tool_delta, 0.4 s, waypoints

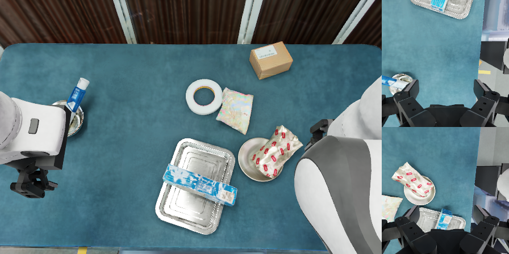R 234 543 123, -1 100 -5, 0 -5 -100, 85. L -265 519 139, 0 100 2, 0 2 -100, 85. Camera 831, -1 93 37, 100 1 0

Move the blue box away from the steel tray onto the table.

L540500530
